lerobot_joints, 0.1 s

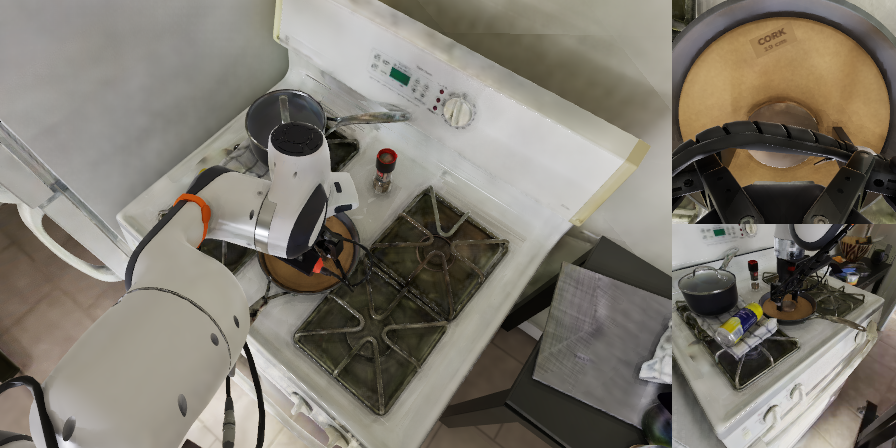R joints 0 19 9 -108 -4 126 14, 615 92 35, -1 0 -100, -6 -100 0, 82. Camera 328 -118 827, 40 21 -89, 47 -88 1
{"j1.pos": 0.3, "j2.pos": 18.9, "j3.pos": 8.6, "j4.pos": -107.8, "j5.pos": -4.4, "j6.pos": 126.2, "j7.pos": 13.7, "grip.pos": 93}

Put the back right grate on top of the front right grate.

{"j1.pos": 0.1, "j2.pos": 18.1, "j3.pos": 8.6, "j4.pos": -109.0, "j5.pos": -4.3, "j6.pos": 126.9, "j7.pos": 13.4, "grip.pos": 93}
